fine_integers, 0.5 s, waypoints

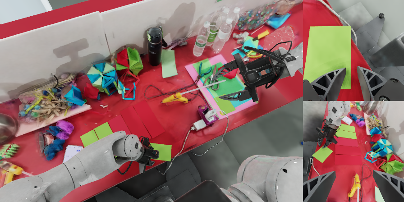R 268 -330 390, 34 64 -69, 92 -6 39, 57. L 223 -60 12, -24 -34 -91, -82 58 0, 29. Camera 114 7 892, 39 -21 -90, -48 -88 0
26789,-32972,39007,-18359,-20068,-11210,5732,22285,-5982,1225,12582,-24371,2789,2864

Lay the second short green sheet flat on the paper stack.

26779,-32973,38967,-18366,-20061,-11193,5830,22198,-5985,1382,12669,-24330,2812,2558
